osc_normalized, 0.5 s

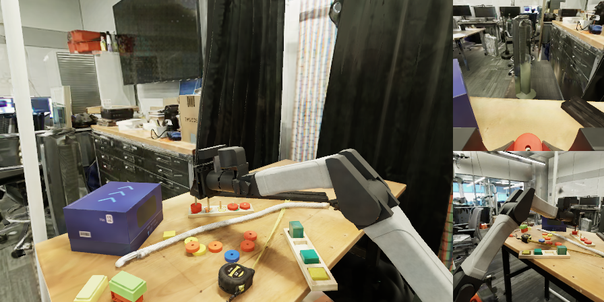R 685 47 82, 98 7 -17, 7 -100 -1, 32. Camera 67 476 393, 72 -66 -23, -68 -73 -2

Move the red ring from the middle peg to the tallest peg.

[-0.001, -0.001, -0.002, 0.011, 0.002, -0.003, 0.45]
